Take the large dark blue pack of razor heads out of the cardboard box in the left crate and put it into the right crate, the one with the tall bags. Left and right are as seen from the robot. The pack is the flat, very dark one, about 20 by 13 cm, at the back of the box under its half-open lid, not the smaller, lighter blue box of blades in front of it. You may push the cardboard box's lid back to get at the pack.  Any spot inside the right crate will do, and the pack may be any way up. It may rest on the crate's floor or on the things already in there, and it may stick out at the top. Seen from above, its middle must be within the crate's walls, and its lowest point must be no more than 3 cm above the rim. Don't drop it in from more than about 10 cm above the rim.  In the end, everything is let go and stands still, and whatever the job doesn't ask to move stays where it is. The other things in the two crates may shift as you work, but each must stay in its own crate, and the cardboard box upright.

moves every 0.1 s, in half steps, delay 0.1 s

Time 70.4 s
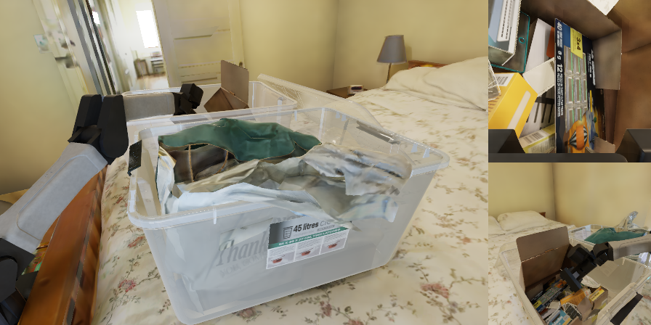C527 R472594466531573561571440537036

R499492503
R491498500
R487500501
R487500501
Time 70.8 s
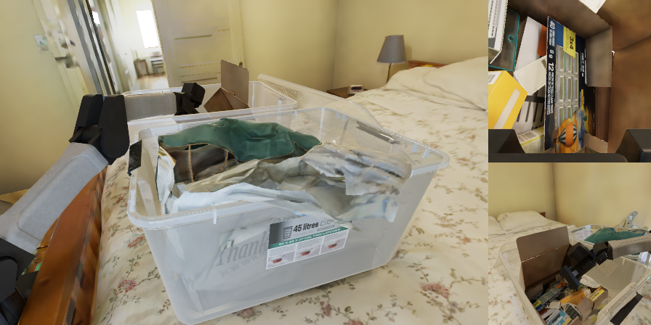C527 R474593467532572562571439535036

R489500500
R493500499
R495502498
R497502497
R497500497
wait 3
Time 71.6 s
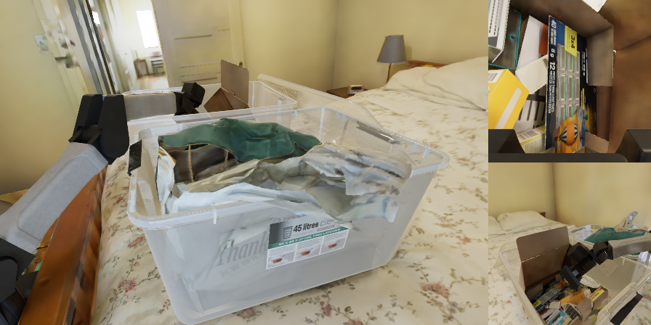C527 R473593466532572561571439535036

hold
hold
hold
R497498497496498502516
R497492493495496504516
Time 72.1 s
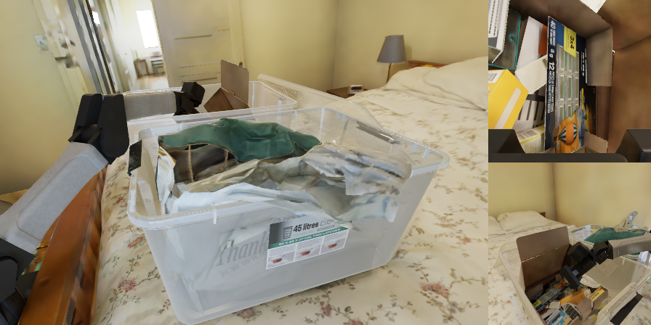C527 R473592466532572561571439535040

R499494492497494503523
R503504492497492503514
R505520491495494504513
R505524496497494503500
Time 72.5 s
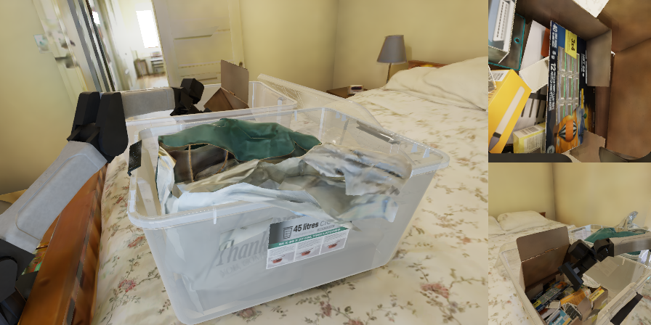C527 R472590465529573561571440537070

R509526496
R509524496
R511520495
R513518494
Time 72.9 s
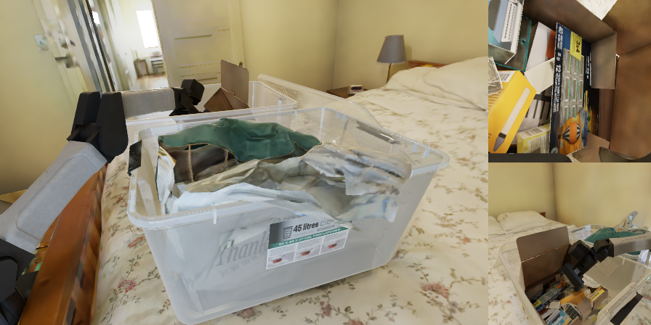C527 R471591466527574561571442539070

R514518496
R514510498
R514508498
R513508499
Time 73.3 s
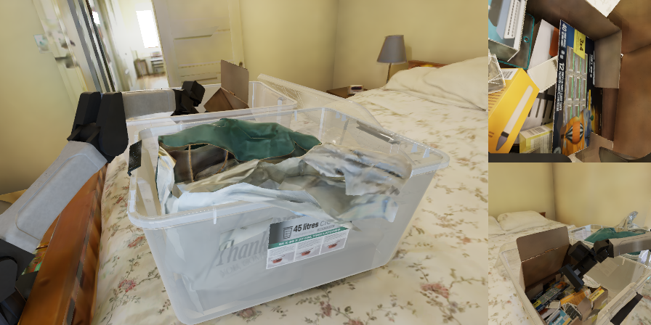C527 R472593465527575561571442540070

R509508500
R504510498
R499510498
R497512499
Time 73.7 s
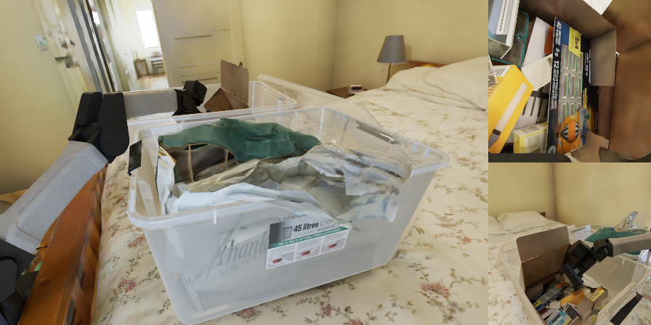C527 R473592465527574562571441539070

R497510499
R498512496
R498510496
R498510496
R497510497
R498510496
R488490497
R479472498500502504500
R459452487498504510500
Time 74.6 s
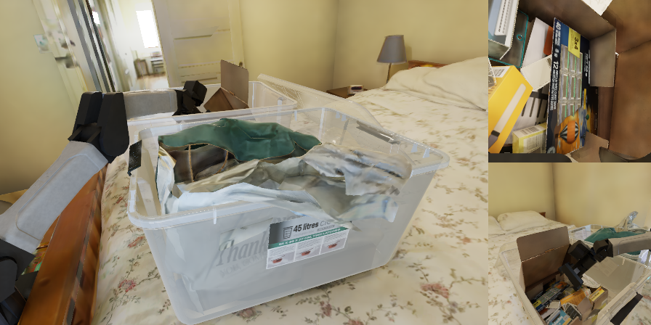C527 R473592465527574562571441539070

R444432477498506516500
R424410468501508522494
R408392465504510524494
R399398466506510528494
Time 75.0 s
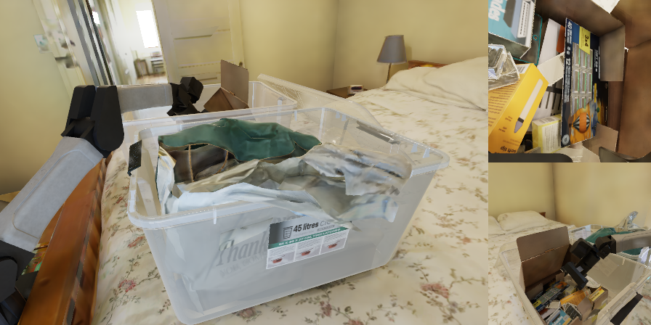C527 R467589460523579557576449540065

R398416469508510527500
R416446474505510526500
R419468470501510528500
R417474471502510530500
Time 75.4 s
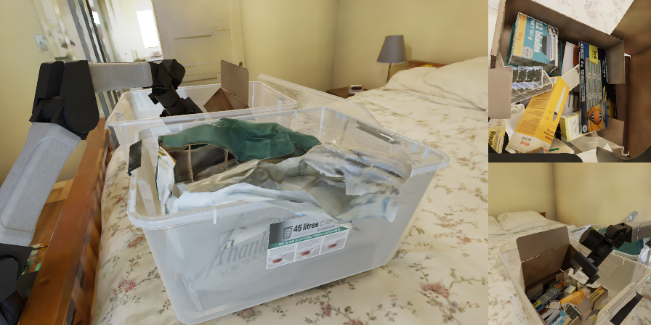C527 R454578455516581557583458536063

R423474471503510527500
R423476480503508531500
R424480492505508535500
R432496495503508536500
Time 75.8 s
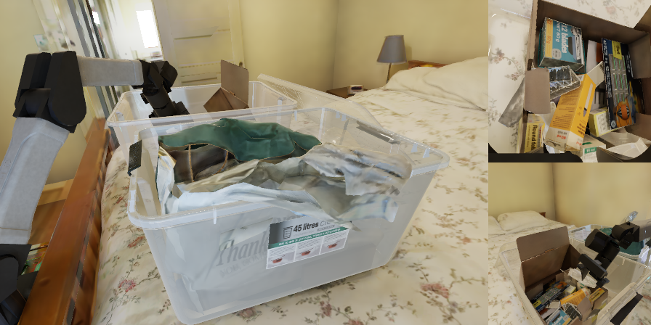C527 R444580450508584553589470534063

R431512493500506539500
R435508496500502535500
R435520496498498536500
R435530496496496535500
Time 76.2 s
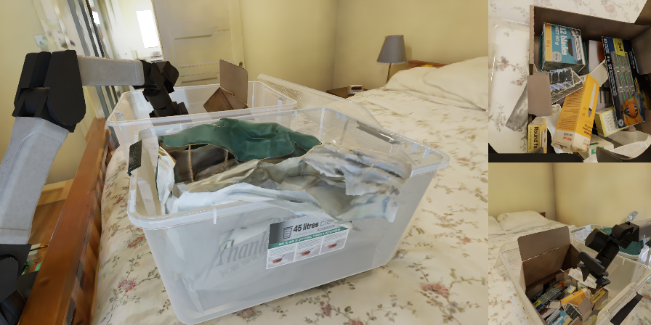C527 R443581449505584554593476528063

R434536494494494536500
R434536494492494532500
R434542494491494530500
R433546493490494531500
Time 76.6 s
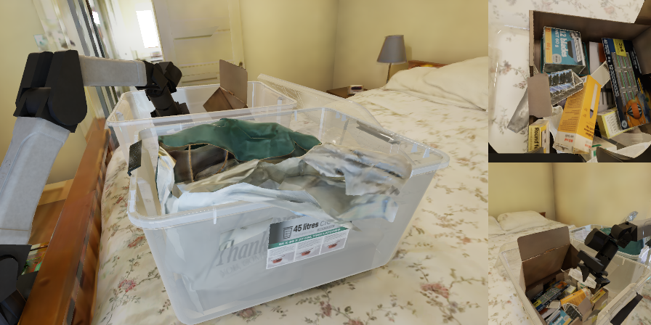C527 R443581449501583556594480527063

R433552493490492531500
R433558493488492532500
R432562491486492532500
R432564491485492531500
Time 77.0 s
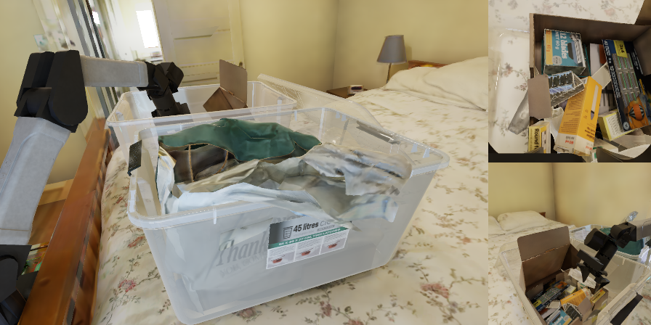C527 R443581450499582557595483527063

R432562491484494529500
R433562488484494527500
R433562488484494527500
R433562488484492527500
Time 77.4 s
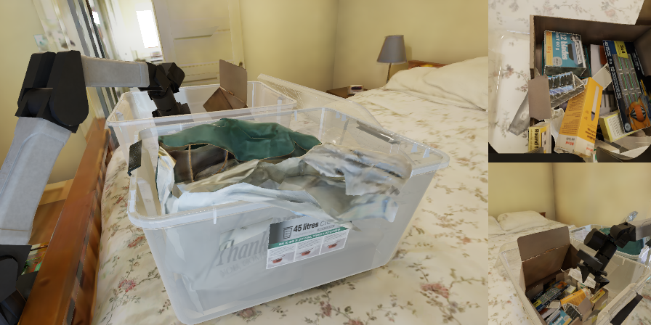C527 R443582450498582558595484527063

R433562488484492527500
R433562486484492527500
R434560485483492525500
R434558485483492525500
R436558485483492525500
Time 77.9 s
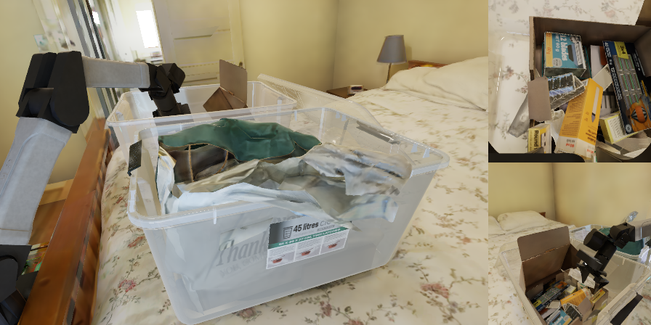C527 R443582450497581558595485526062

R435556483482492523500
R435556483482492523500
R435556483482492523500
R435556483482492523500
R435556481482492523500
R435556481482492523500
R435556481482492523500
R500500500500500500500
hold
R496502500
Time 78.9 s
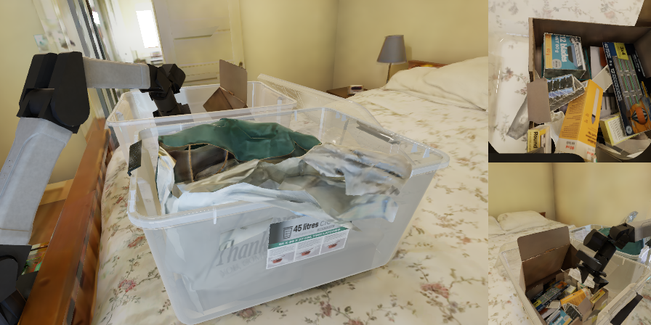C527 R443582451497581559595485526062

R494502501
R494502501
R488484497
R482464495
R460460489494496505500
R440458483488492508500
R438470484487492510500
R443484486488492512500
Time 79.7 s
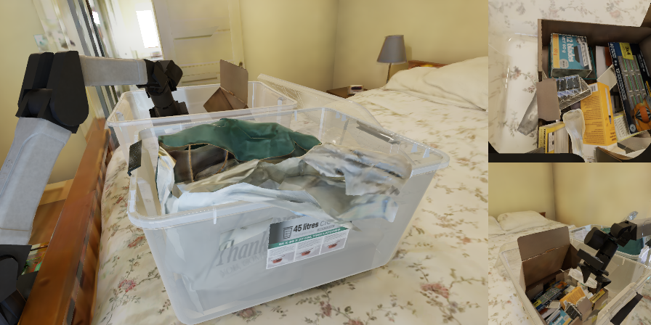C527 R439580449494583555595488529062

R473502492494498511500
R497514499498502510500
R515522504501504506500
R520528506503506503500
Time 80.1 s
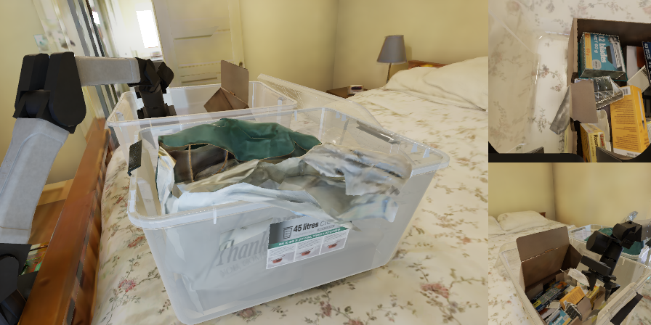C527 R429582447484586549594498534062

R523528507504506500500
R525512513507506497500
R528498523511504495500
R529494526513504494500
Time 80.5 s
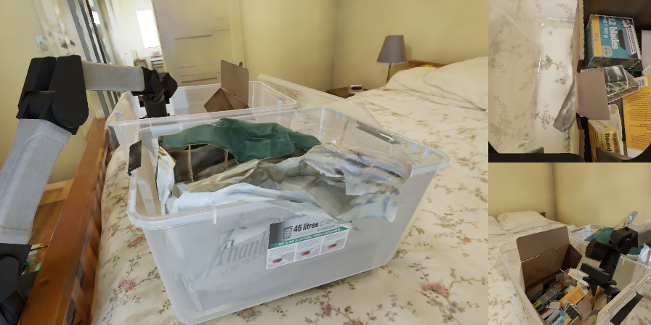C527 R429588445482587545594502533062

R530500524513504494500
R529504522513504494500
R530506519510504493500
R529502522510504493500
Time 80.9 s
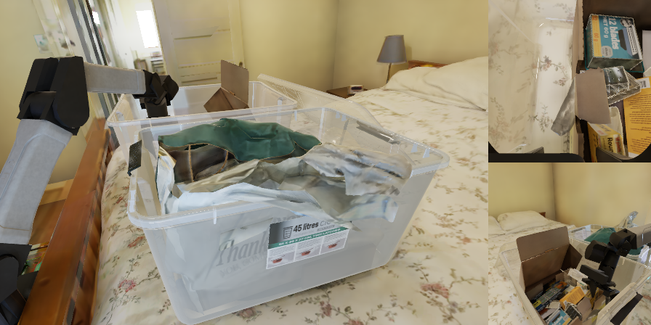C527 R429591445481587545594503533062

R530492524512504492500
R529488522512504492500
R529486520512504492500
R529486520512504492500
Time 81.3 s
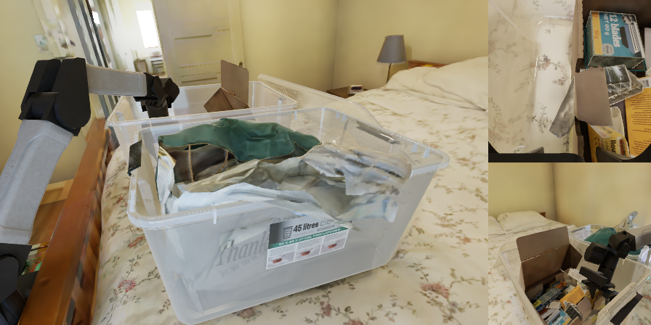C527 R429592446481587546594503533062

R528486518510504493500
R528484518510504493500
R525484517510504493500
R519486513508504494500
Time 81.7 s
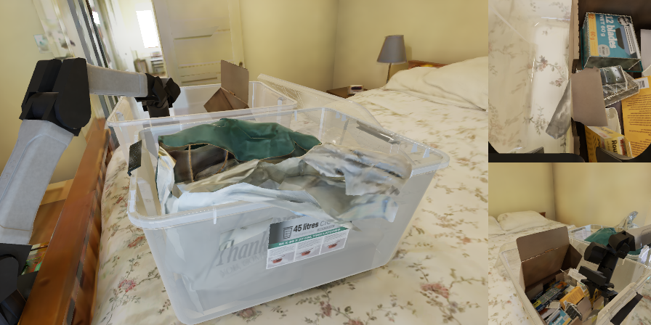C527 R430592447482586547595501533062

R511488510506502495500
R505490506
R501492502
R500492500
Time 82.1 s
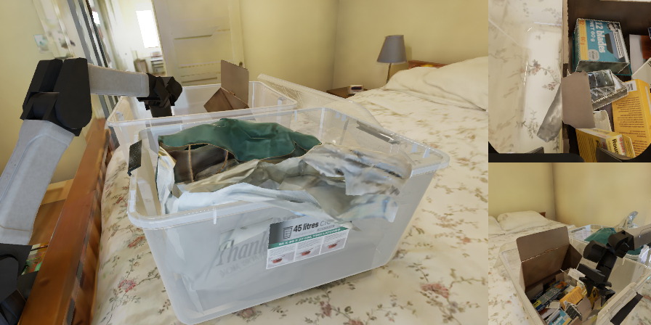C527 R432591448484585550595499532062

R499492498
R497492499
R497492499
R497492499
R497492499
R497494499
R497494499
R499494498
R499494498
R497494497500500500484
